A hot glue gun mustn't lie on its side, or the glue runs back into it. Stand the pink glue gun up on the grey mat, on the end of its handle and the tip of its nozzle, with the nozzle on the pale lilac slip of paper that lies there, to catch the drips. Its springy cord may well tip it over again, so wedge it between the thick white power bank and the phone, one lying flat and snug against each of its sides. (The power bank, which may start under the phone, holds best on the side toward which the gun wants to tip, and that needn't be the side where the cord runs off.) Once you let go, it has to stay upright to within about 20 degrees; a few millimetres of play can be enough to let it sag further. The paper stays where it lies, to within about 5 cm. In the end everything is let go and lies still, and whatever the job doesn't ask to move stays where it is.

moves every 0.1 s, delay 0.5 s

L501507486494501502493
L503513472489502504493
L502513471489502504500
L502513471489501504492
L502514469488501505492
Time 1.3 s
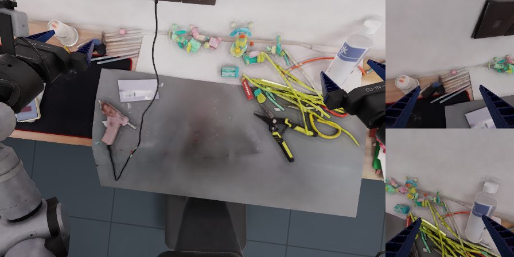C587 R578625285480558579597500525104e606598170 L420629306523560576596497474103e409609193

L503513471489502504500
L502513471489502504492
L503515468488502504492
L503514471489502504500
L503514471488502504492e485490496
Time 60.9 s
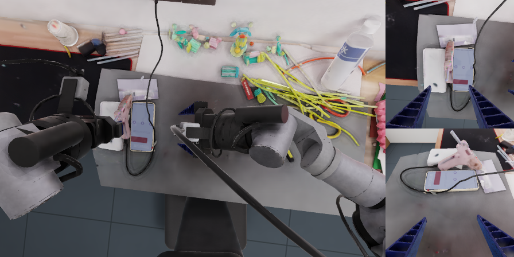C587 R481659248421561501501500600087e587600209 L439637253500597526600501498066e385573204

hold
hold
hold
hold
hold
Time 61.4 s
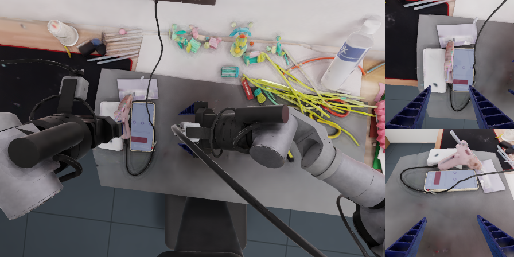C587 R481659249421561501502500600087e588600209 L439636253500597526600501498066e385571204

hold
hold
hold
hold
hold
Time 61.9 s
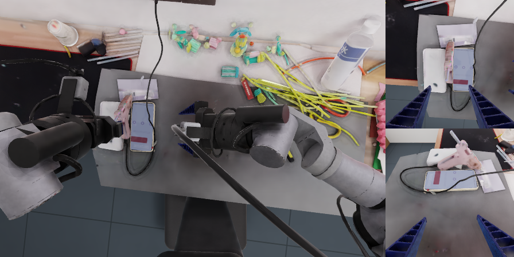C587 R481659249421561502502500600087e588600209 L439636253500597526600501498066e385571204

hold
hold
hold
hold
hold
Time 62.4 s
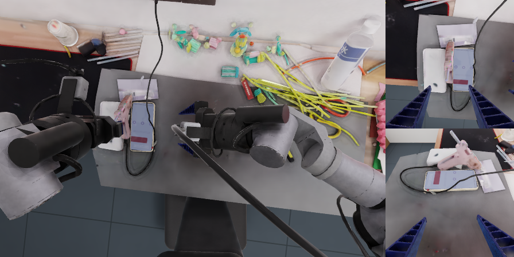C587 R481659249421561502502500600087e588600209 L439636253500597526600501498066e385571204

done
